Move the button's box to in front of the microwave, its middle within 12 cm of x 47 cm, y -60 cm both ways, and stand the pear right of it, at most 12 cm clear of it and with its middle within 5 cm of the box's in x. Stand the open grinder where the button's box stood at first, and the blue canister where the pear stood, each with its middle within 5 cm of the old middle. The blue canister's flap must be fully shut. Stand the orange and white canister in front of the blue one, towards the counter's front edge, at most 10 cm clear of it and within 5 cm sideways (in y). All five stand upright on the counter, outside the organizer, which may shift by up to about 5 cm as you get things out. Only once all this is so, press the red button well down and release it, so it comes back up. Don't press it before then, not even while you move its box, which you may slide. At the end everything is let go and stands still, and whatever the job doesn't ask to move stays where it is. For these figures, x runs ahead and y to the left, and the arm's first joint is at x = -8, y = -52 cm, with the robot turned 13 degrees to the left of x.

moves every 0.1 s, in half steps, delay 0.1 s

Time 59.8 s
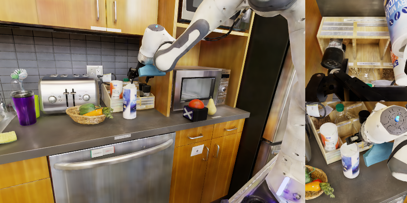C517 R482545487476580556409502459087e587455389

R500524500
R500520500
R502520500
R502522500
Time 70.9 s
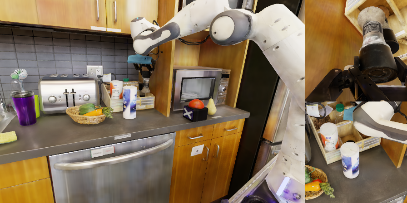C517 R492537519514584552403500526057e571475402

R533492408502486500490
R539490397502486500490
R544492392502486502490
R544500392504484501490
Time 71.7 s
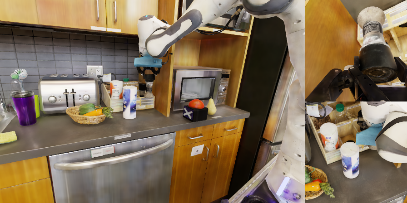C517 R498539494506585553400502509057e585456388

R515542409505470503490
R510548417505470503490
R507552421505470503490
R504532444503480506490
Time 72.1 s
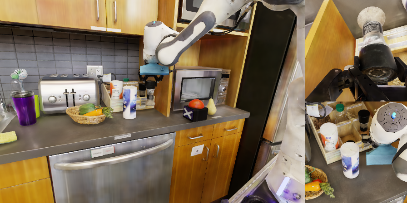C517 R500548482498585553400502494057e591452384

R502532459503484506490
R498528470505488505490
R495528476505490505490
R495518485505494503490
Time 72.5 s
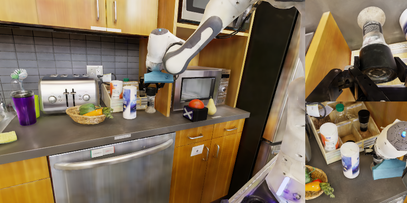C517 R501555475493585552401502485057e594450382

R494514491505496503490
R491510498505498505490
R488510500505498505490
R488512502505500505490
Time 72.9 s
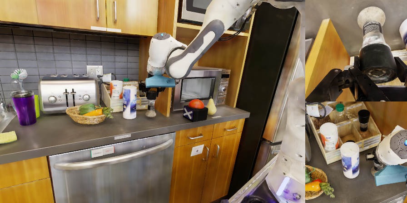C517 R502560473492585551402501482057e593450382

R489512506505500503490
R487514509507500503490
R486512513507500503490
R484510513505502503490
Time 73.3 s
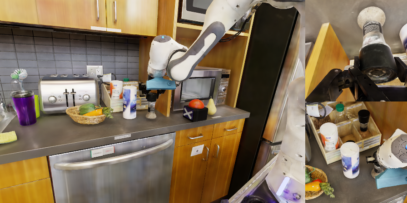C517 R502562472491585551402501481057e593451383

R484510513505502505490
R485504515505502505490
R487502515505502503490
R486502513505502503490
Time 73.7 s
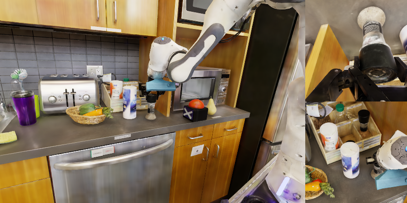C517 R502563472491585551402501481057e592451383

R486502513505502503490
R486502513505502503490
R486502513
R488502512
R490502512
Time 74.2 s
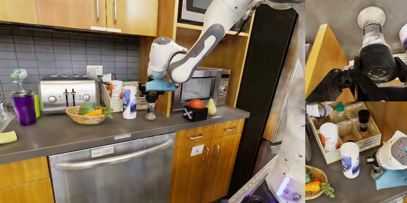C517 R502563472490585552402500482057e592451383

R492502510
R493502507
R494502503
hold
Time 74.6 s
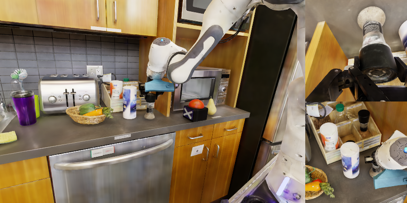C517 R501563473490584553402500482057e591452383

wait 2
R504502497
R504502497
R504502497
R504502497
R504502497
R504502497
R504502497
R504502497500500500531
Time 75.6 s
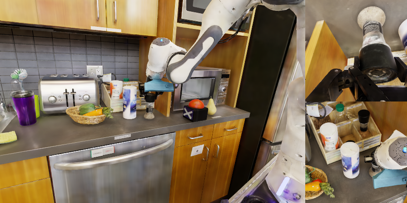C517 R500563474490584553402500482057e591452384

R504502497500500500531
R504502497500500500531
R502500498500498500523
R500496500500498500515
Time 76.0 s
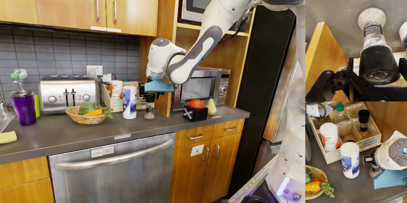C517 R501564473490584553402500482076e591452384

R500494500500498500507
R500494500
R500494500
R500494500
R502496500
R502496500
R502496500
R502496500
R503472493
